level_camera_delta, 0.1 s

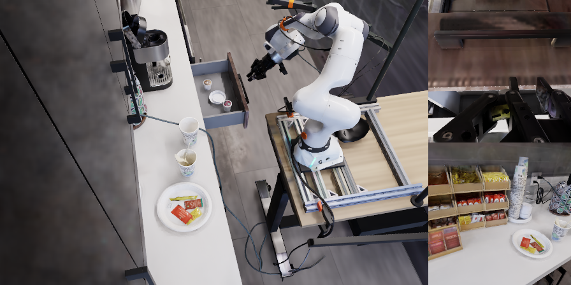R 190 1510 1432, -70 69 -18, 21 -4 -98, 28. Camera 1484, 0 83 56, 100 0 0

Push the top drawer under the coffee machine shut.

R480550509504502499499
